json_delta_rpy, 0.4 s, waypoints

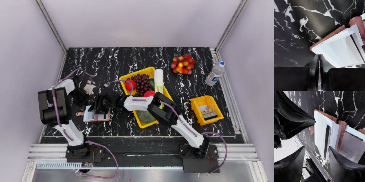R 230 285 44, 16 82 -55, 5 -56 -82, 45. L 253 351 16, 1 -18 -98, -52 -84 15, 0. Camera -172 14 963, 50 1 -86, 0 -100 -1

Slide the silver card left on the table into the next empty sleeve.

{"right": {"position": {"x": 0.0, "y": -13.4, "z": -0.9}, "rotation": {"roll": -0.4, "pitch": -0.1, "yaw": -0.4}, "grip": 0.52}, "left": {"position": {"x": 0.1, "y": 0.0, "z": 0.2}, "rotation": {"roll": 0.0, "pitch": -0.1, "yaw": 0.0}}}
